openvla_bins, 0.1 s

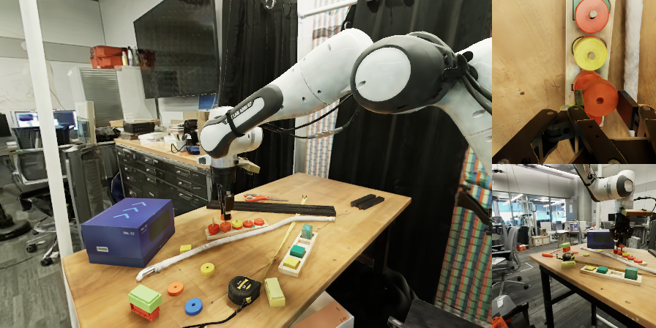R -66 167 801, 3 97 25, 31 23 -92, 36. Camera 432, -3 -97 -25

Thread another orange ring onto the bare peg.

128 129 129 128 128 128 1
